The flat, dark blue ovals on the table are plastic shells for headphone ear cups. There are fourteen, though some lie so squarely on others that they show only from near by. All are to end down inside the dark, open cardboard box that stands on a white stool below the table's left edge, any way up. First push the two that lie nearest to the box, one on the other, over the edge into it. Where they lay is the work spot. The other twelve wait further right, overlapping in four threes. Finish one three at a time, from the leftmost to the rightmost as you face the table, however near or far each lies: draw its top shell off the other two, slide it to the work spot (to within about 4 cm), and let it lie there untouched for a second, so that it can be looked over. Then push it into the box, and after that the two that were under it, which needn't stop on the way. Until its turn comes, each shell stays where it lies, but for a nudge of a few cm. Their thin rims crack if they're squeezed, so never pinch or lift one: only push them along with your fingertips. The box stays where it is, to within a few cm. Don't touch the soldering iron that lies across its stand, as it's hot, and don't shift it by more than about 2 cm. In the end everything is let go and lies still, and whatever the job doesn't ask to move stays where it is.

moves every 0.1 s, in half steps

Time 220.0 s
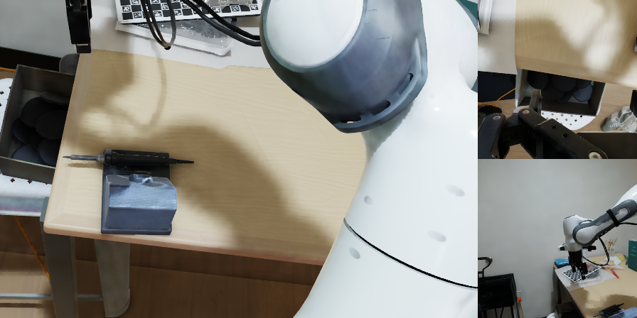C555 R487678411514599502515500401089e549570322

hold
hold
hold
hold
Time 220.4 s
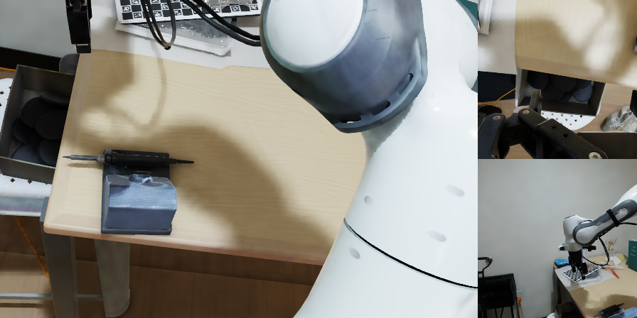C555 R487678411514599502515500401089e549570322

done
